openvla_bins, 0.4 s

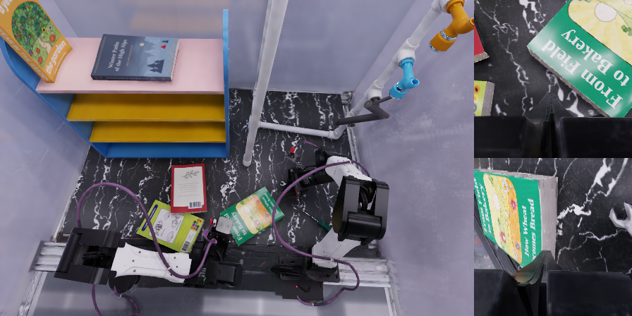R 167 136 893, -79 27 54, 56 0 83, 0. L -53 251 824, 23 -51 83, 95 29 -9, 0. Camera 903, 2 -44 -90

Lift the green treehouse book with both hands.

126 133 134 128 128 128 0 129 131 135 128 128 129 0
